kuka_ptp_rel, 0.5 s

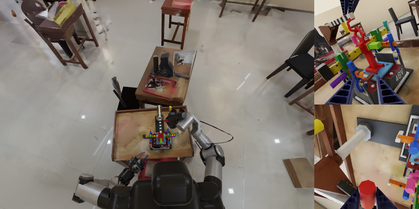R joints -60 -34 23 -94 -52 86 41, 520 -56 257, 43 31 -85, -89 0 -45, 21. L joints -29 68 -98 -109 -110 65 -36, 285 119 169, 70 -71 5, -65 -66 -38, 32. Camera 51 19 1338, 50 -1 -87, -4 -100 -2

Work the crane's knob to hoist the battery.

R: PTP_REL {A1 1.04, A2 0.37, A3 0.85, A4 0.68, A5 0.67, A6 -1.38, A7 -0.58}
R: GRIP(14.7)
L: GRIP(32.6)
